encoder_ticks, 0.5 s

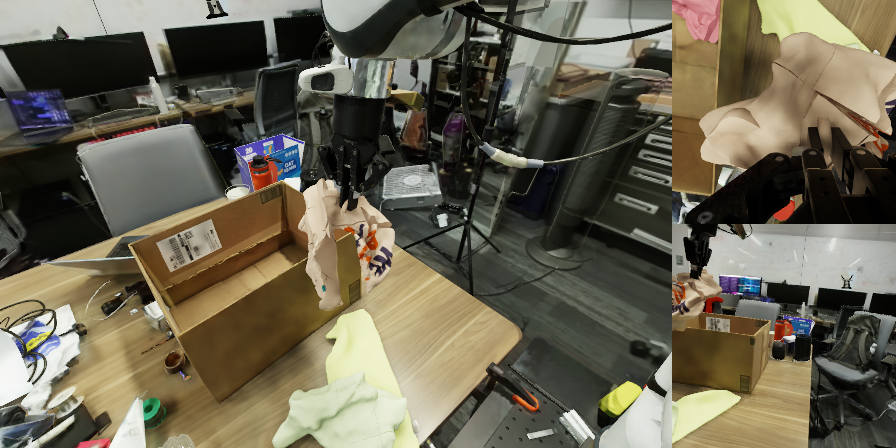R joints 3 -13 4 -120 11 106 -103, 478 101 463, -2 18 -98, -96 -26 -3, 9. Camera 106 387 761, 66 -46 -59, -60 -80 -6
2085,1897,2088,683,2176,3255,881,9

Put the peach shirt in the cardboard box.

2093,1993,2124,819,2158,3262,1074,0
